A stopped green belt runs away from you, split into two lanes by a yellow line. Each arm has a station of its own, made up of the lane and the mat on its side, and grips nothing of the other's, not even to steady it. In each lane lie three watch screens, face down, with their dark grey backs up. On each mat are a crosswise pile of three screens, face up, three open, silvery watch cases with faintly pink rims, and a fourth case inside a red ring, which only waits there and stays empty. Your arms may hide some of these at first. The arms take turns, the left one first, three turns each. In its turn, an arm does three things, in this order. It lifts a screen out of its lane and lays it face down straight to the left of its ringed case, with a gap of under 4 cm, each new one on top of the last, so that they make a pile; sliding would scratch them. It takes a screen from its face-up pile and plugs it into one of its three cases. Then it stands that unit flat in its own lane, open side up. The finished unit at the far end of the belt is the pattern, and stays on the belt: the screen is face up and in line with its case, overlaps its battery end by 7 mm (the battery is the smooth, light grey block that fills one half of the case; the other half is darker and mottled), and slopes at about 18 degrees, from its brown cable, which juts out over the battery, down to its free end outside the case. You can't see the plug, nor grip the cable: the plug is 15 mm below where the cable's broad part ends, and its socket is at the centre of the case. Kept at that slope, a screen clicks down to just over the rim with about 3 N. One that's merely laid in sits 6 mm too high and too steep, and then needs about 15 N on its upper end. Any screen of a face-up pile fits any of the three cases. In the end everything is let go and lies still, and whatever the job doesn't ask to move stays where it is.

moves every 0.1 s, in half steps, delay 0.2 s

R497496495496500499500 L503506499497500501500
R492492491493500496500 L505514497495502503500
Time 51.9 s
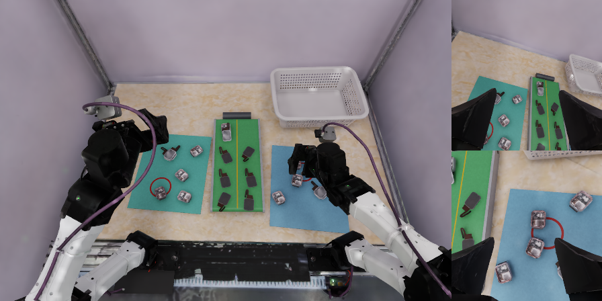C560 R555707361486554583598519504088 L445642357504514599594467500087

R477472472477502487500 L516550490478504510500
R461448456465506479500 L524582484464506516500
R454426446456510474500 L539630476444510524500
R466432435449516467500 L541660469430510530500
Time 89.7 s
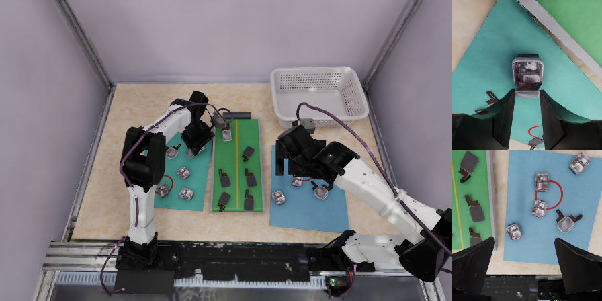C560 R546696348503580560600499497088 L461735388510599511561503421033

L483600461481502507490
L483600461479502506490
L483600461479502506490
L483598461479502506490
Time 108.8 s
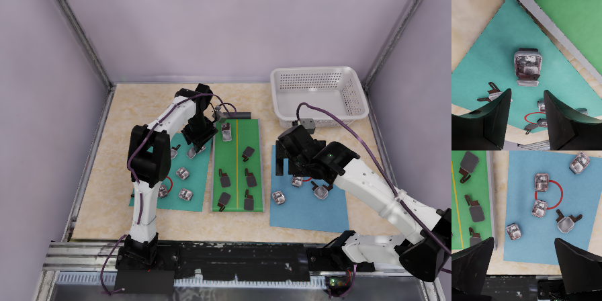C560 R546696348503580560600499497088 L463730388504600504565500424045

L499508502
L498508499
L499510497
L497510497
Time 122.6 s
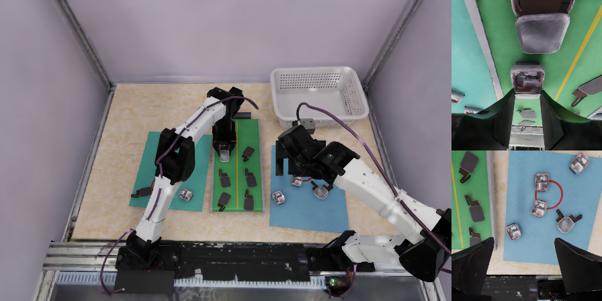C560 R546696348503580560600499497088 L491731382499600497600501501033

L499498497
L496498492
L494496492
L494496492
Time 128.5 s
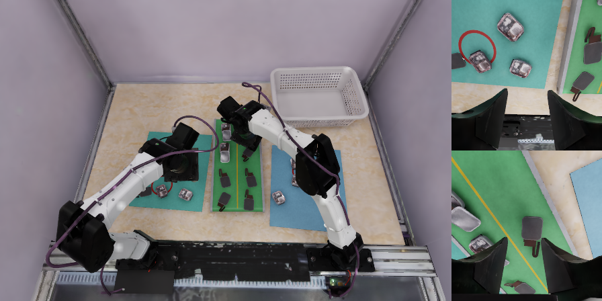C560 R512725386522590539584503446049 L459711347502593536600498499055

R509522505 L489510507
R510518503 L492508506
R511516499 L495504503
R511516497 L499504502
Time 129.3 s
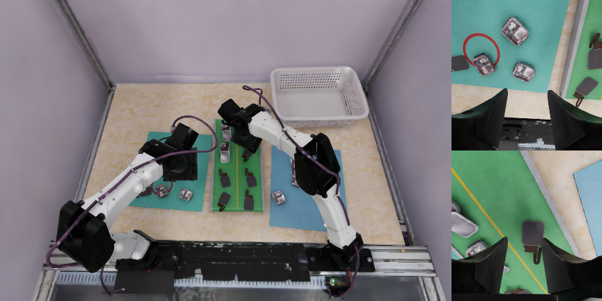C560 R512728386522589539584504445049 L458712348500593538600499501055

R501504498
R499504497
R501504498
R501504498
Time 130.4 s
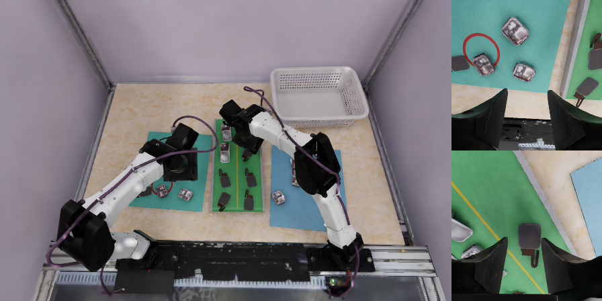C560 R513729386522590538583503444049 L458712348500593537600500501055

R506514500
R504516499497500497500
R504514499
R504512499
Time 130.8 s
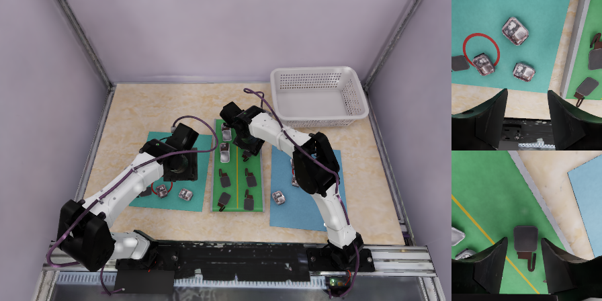C560 R515731385524590536583501444049 L458712348500593537600500501055

R503512499
R503512499
R503512499
R504510501
R504512501
R502512501
R503512499
R503506499497500497471
R504502499497500497471
R499502502498500499479
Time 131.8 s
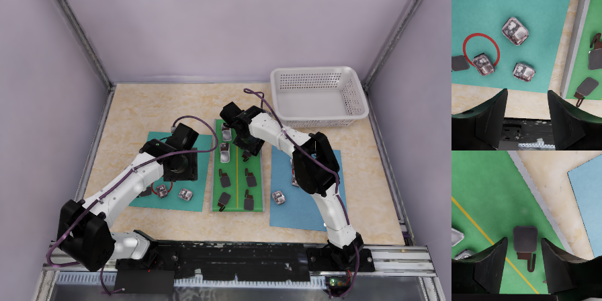C560 R515732385524590535583500444045 L458712348500593537600500501055

R499502504498500499489
R499492504498500499489
R499482504498500499489
R499462504
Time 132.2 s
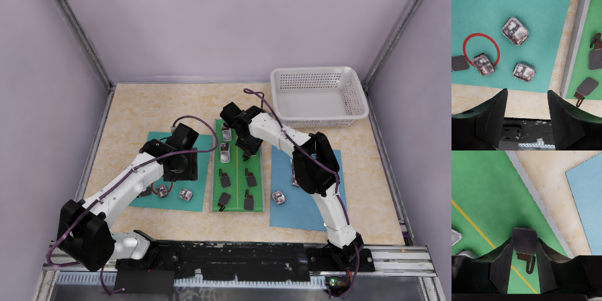C560 R515732385525590535583499444032 L458712348500593537600500501055

R499444504
R508434500502504501490
R518436495502508501490
R560456477500530500490
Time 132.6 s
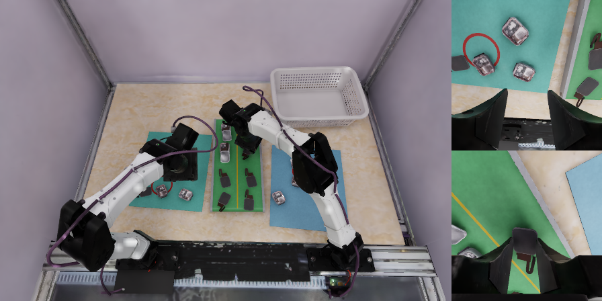C560 R514728386524591535583500444032 L458712348500593537600500501055

R595460465502552501490
R634472452504574501490
R652474449510588503490
R630486461513580504490
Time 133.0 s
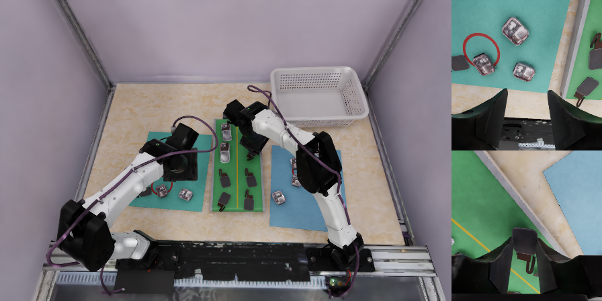C560 R525729380532591525571494430032 L458712348500593537600500501055

R601500473516568503490
R550512495518544503490
R520518504516526503490
R502512513516512503490
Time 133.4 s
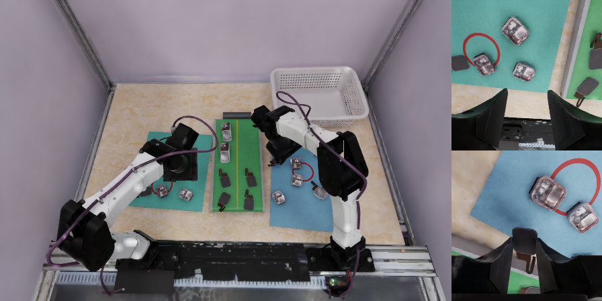C560 R545732373540591511541493409032 L458712348500593537600500501055

R499508516514506502490
R500504515512502502490
R500502513508502500490
R503498509506502500490
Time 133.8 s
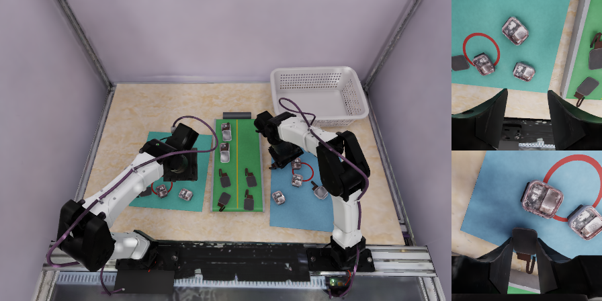C560 R545737373540591513537497407032 L458712348500593537600500501055

R504494508507500498490
R504494508507500498490
R504494508
R505494506
R505494506
R505494506
R505494506
R505494506
R505494506
R505494506505500497514
R505494506505500497514
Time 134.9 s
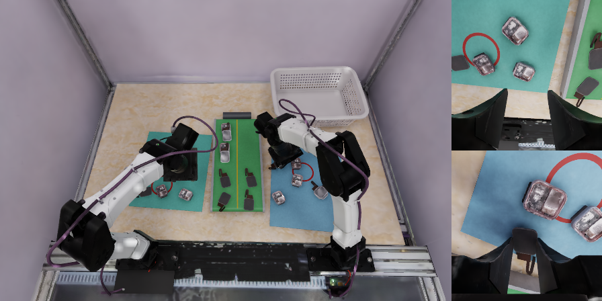C560 R545737373539591513537498407032 L458712348500593537600500501055

R505494506505500497512
R501494511506502500500
R501484511506502500500
R501476511506502500500
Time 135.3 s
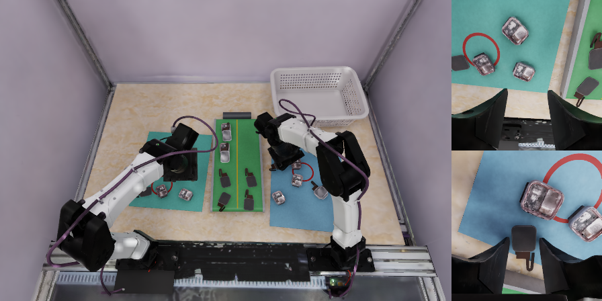C560 R545737372540591513537497407044 L458712348500593537600500501055

R501454511506502500500
R500434513508500500500
R506418508506498500500
R513410500504496501500
R544420474500488508500
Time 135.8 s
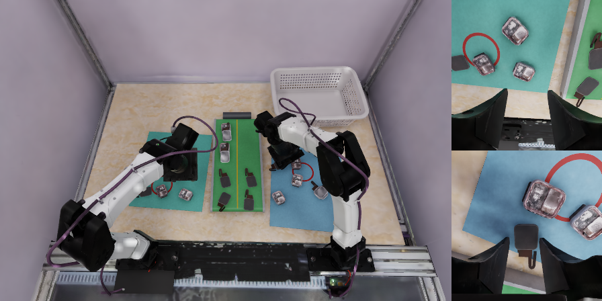C560 R544735374539591514537498407044 L458712348500593537600500501055

R571432455495480515500
R608452423490466526500
R623466408485456535500
R622480406484446543500
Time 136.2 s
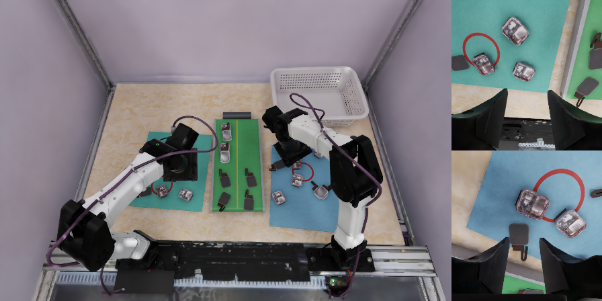C560 R552728370536592513539498408044 L458712348500593537600500501055

R613486412488438546500
R583500429491440541500
R557510444495442536500
R520516471499452525500
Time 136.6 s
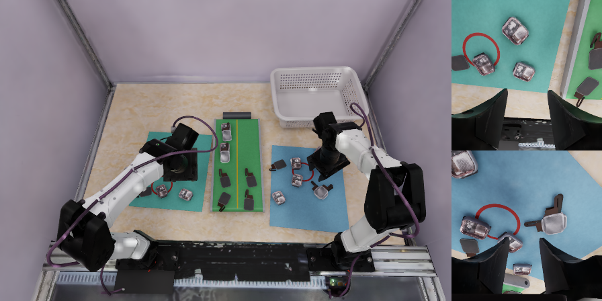C560 R575727354517598507550497413044 L458712348500593537600500501055

R499520489503464518500
R489516501507474511500
R492518506506484508500
R494514506506490506500
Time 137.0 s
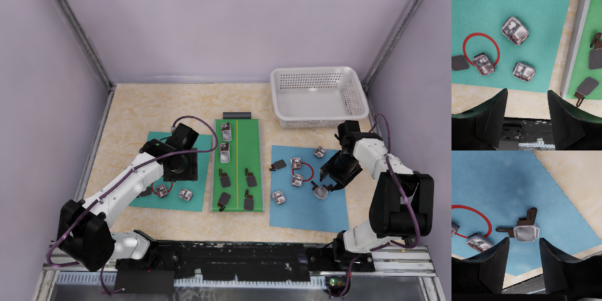C560 R581731348505600505565501424044 L458712348500593537600500501055

R496512507505492506500
R496506507503494503500
R496502505503494503500
R496500505501496503500
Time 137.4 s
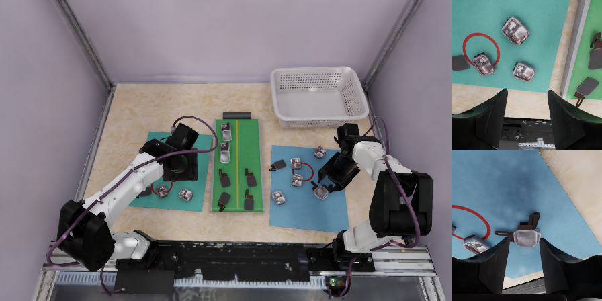C560 R581733348504600507567503425044 L458712348500593537600500501055

R495498503501496503500
R496498501501496504500
R496498501501496504500
R496498501
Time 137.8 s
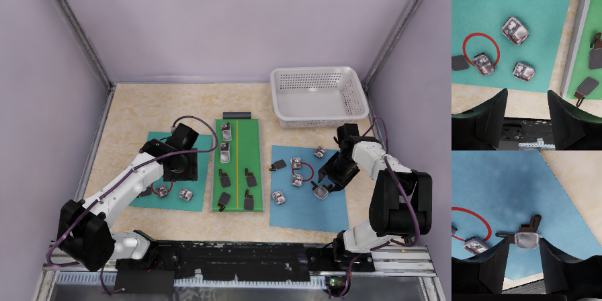C560 R581734348504600507567503426044 L458712348500593537600500501055

hold
hold
hold
hold
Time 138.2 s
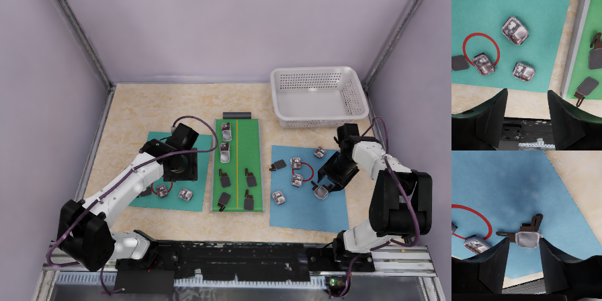C560 R580734348502600507568504427044 L458712348500593537600500501055

R499504497498498499500
R495508494
R496510492497498501500
R495516490494498500500
R495518490491498501500
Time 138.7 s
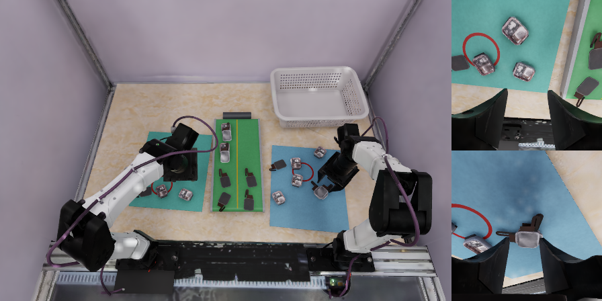C560 R580734348501600507568504427044 L458712348500593537600500501055

R497518491491498501500
R496514492494498500500
R497508495
R497504497
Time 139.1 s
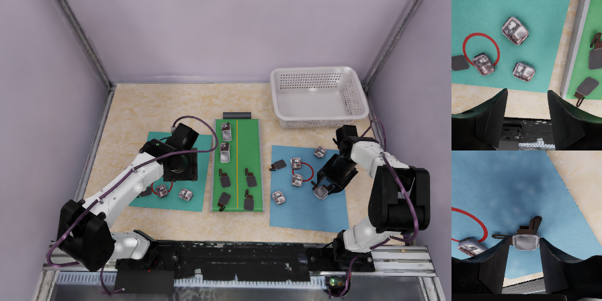C560 R580736347501600503569502427044 L458712348500593537600500501055

R497504495
R497504495
R497504495
R497504495
R499502497
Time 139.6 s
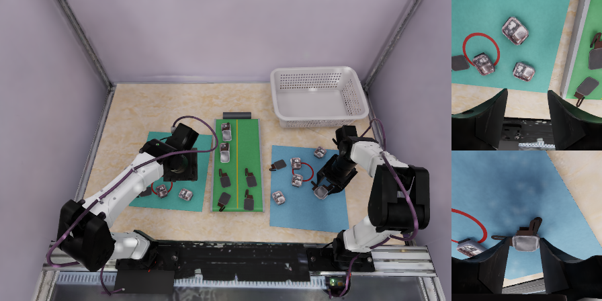C560 R580737347501600503569502427044 L458712348500593537600500501055

hold
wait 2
R500500500498500499491
R498500499498498499491
R498500499498498499493
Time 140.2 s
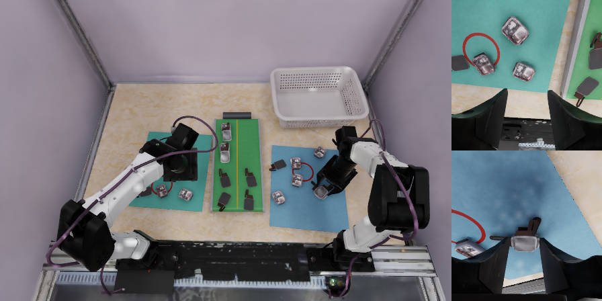C560 R580737347501600503569502427043 L458712348500593537600500501055

hold
R497500501
hold
hold
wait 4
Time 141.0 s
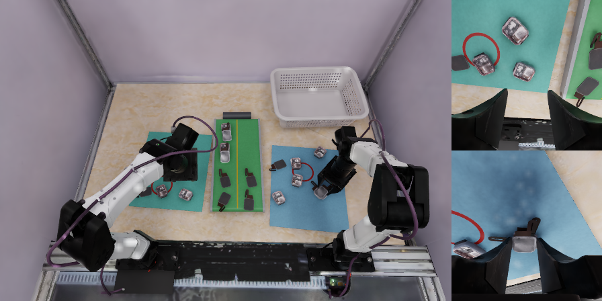C560 R580737346501600502569500428036 L458712348500593537600500501055

hold
R498500499500500500481
R498500499500500500481
R497500501499502502485
R497500501499502502485
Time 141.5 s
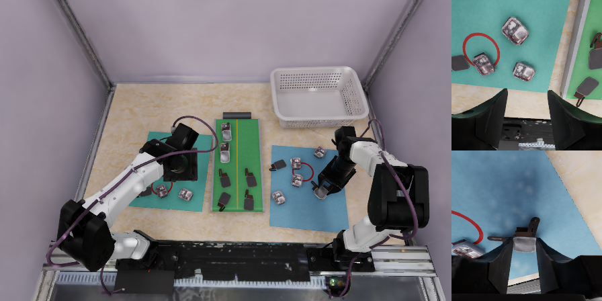C560 R580737346502600501570500428033 L458712348500593537600500501055

R497490501499502502485
R497480501
R497458501
R499438504
R497424501503500499490
R493418496505496497490
R464428495516482490490
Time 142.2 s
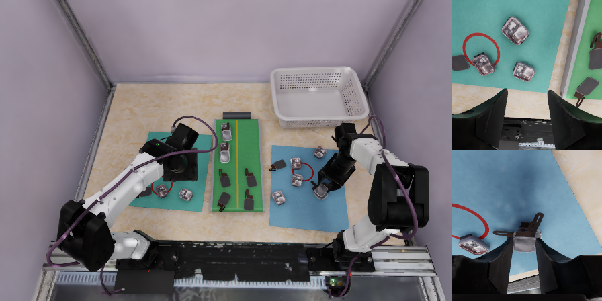C560 R579734348501600501570500429033 L458712348500593537600500501055

R442442499526468485490
R412462506538452478490
R403478516548444473490
R421498519546452473490
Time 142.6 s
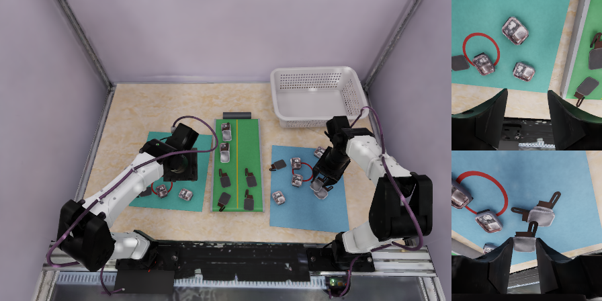C560 R568724348502599512582505443033 L458712348500593537600500501055

R443508528546464474490
R479512533535484482490
R504514533527498487490
R516512528521504492490
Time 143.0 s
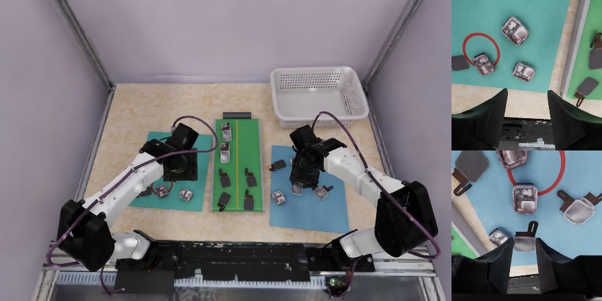C560 R554725347504596527595505468033 L458712348500593537600500501055

R518514522515506492490
R516512515513504493490
R514510515510504495490
R515508513508504494490
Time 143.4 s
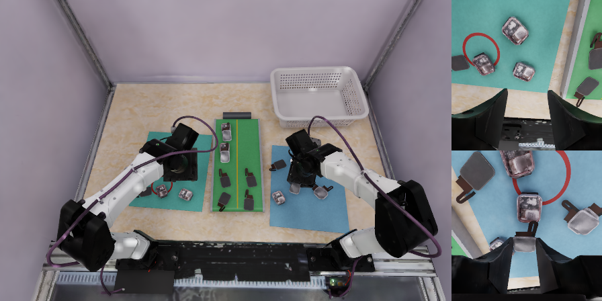C560 R553728350506594533595505470033 L458712348500593537600500501055

R516506509508504494490
R516502509508504494490
R517502507506504494490
R517500507506504494490
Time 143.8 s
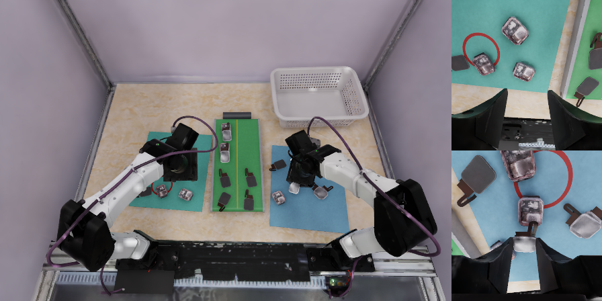C560 R553729350506594534595505470033 L458712348500593537600500501055

R517498507506504494490
R515500507506504495490
R511498505505504497490
R509496505
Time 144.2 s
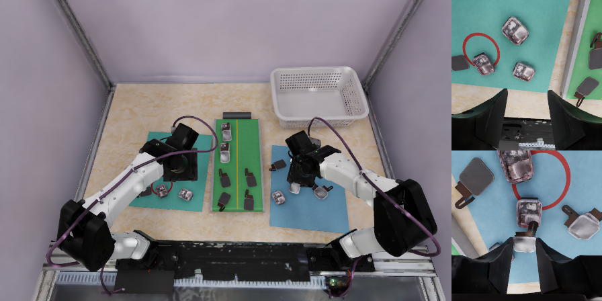C560 R554730351508593535595504469033 L458712348500593537600500501055

R505494504
R501494503
R499494502
hold
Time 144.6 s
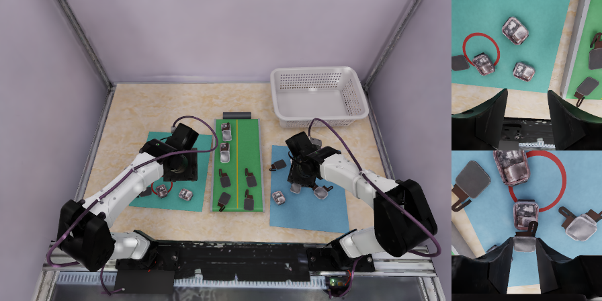C560 R555730351509593537595503469033 L458712348500593537600500501055

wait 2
R502510501496498501490
R501520503492496500490
R501520503491498501490
R498526499489496501490
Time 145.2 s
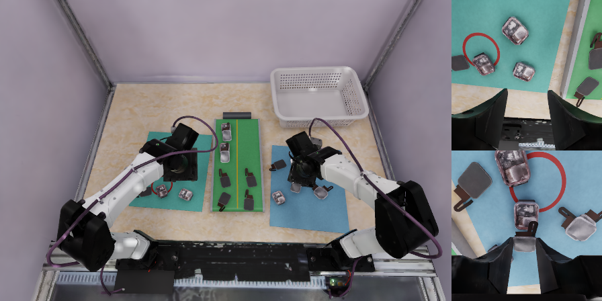C560 R555729351509592537595504468033 L458712348500593537600500501055

R494526498489496501490
R492524498491496501490
R494524494489496501490
R495524490489496501490
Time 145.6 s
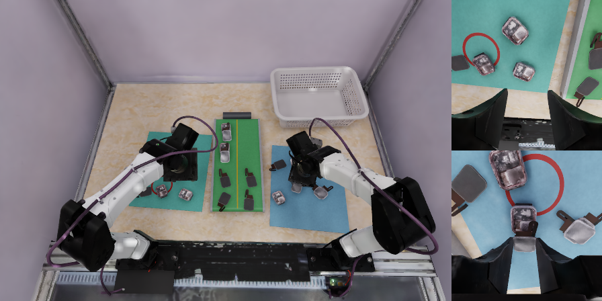C560 R556731352510593535595502468033 L458712348500593537600500501055

R496526486487496500490
R498528485487498500490
R500526487490498499490
R501524490492498500490
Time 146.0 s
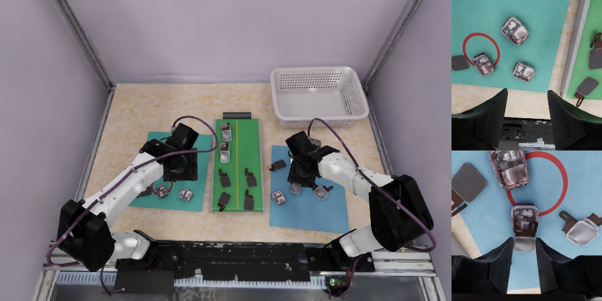C560 R555733351509594534595502469033 L458712348500593537600500501055

R501518490492498500490
R501516490492498500490
R501516490492498500490
R501516490492498500490
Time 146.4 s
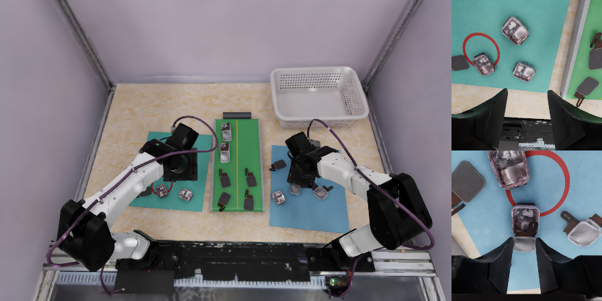C560 R555734351509594533595502469033 L458712348500593537600500501055

R501516490492498500490
R501516490492498500490
R501514490492498500490
R501512490494500500490
R501510490
R501510490
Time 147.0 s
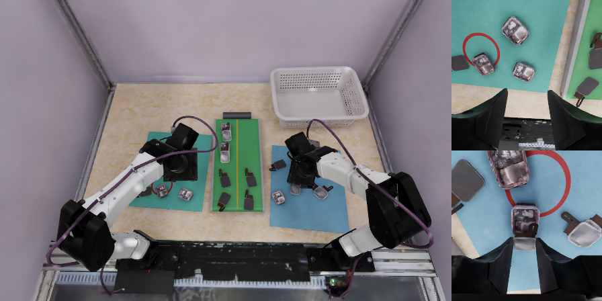C560 R555734351509594532595501469033 L458712348500593537600500501055

R501510490
R504518489492500500490
R504526487487500500490
R505532485485502500490
R505532485485500500490
R505538483482502498490
R506542481479502500490
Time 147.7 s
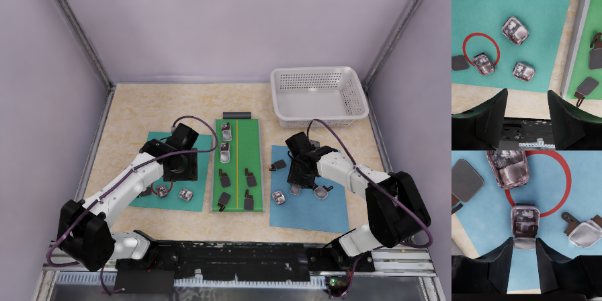C560 R555735351508595531595502469033 L458712348500593537600500501055

R508548480475502499490
R510554480473502498490
R513562479473502498490
R513568479474502496490
